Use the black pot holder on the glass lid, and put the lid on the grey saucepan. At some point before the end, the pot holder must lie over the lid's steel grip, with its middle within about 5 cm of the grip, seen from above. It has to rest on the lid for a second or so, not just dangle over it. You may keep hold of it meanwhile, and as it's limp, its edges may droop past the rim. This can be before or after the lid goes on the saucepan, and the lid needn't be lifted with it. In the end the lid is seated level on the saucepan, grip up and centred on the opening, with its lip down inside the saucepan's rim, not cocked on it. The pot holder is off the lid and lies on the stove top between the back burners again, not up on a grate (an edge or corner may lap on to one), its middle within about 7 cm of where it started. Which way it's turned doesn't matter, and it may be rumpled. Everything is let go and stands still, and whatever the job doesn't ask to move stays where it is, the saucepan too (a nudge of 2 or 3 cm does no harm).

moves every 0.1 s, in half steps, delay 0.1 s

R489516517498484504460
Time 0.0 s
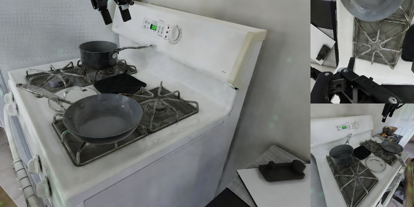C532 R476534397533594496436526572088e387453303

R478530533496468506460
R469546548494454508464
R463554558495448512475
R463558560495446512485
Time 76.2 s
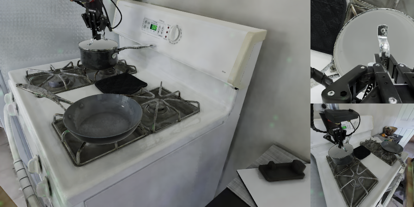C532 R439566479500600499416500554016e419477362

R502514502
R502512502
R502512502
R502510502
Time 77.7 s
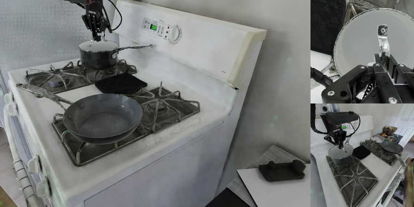C532 R439567479500600500416500554016e419478362

R500500498500498502533
R500482498500498502532
R500462500500498500522
R500420500500498500512
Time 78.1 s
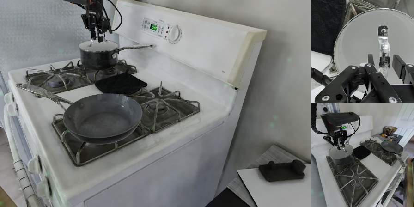C532 R439567479500600500416500554046e419477362

R498384498
R496360492
R491352490
R489390489
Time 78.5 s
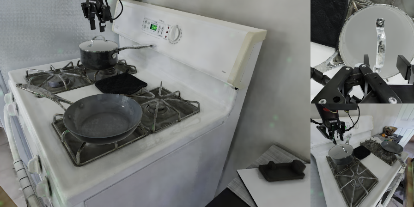C532 R441555480501600502416500554049e418476361

R487434491496498504500
R485470491494498506500
R486488493494498506500
R486490493494496506500
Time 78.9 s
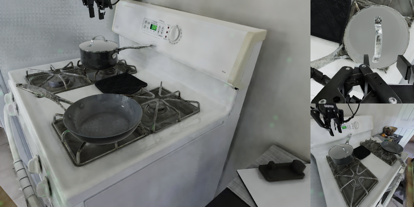C532 R441545480502600502416501555049e417475360

R486488495496496506500
R486490499498498506500
R488492501
R492496502
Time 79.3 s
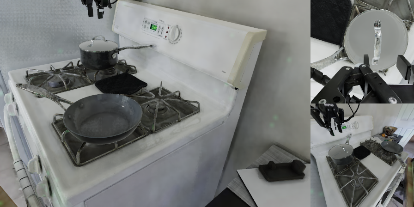C532 R440544479501600500416501554049e417475360

hold
hold
hold
hold
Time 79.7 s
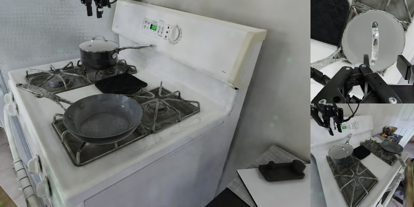C532 R439544479499600500416499554049e417476361

hold
hold
hold
hold
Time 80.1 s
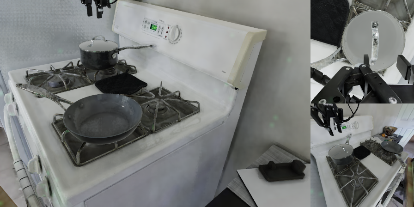C532 R439544479499600500416499554049e417476361

hold
hold
hold
hold
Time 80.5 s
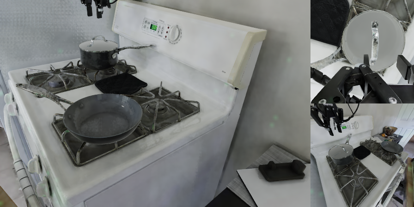C532 R439544479499600500416499554049e417476361

hold
hold
hold
hold
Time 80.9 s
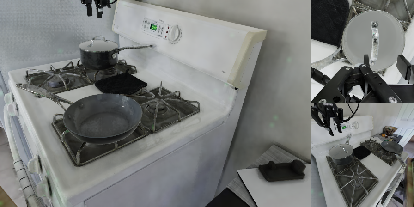C532 R439544479499600500416499554049e417476361

done
